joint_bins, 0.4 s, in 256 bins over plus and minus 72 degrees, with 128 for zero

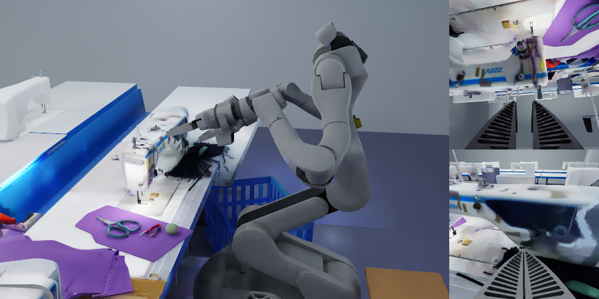R joints -98 -32 2 -157 53 -55 -35, 472 -151 144, 86 18 -47, 20 -98 -1, 0. L joints 78 54 -3 -159 91 -46 -63, 515 167 271, 92 -13 -36, 16 98 7, 26. Camera 110 1778 810, 13 -93 -34, -99 -14 0

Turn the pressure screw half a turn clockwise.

128 128 128 128 128 128 128 0 90 141 136 143 74 121 109 59
